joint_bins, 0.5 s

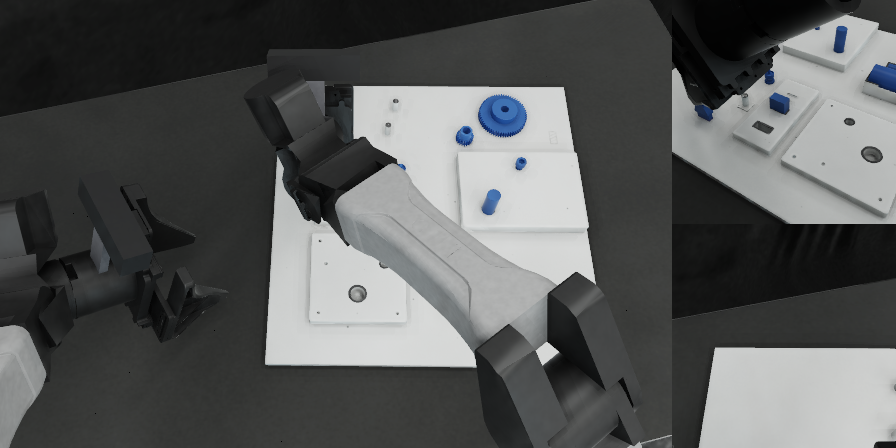R joints 21 143 122 -21 30 23, 608 -92 55, 78 -23 -58, -28 -96 1, 28. L joints -6 120 87 -17 58 45, 471 76 90, 25 -88 -41, -96 -28 1, 73. Camera 169 6 763, 42 -11 -90, -27 -96 -1

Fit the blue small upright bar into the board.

127 137 133 132 127 127 96 128 128 128 128 128 128 252
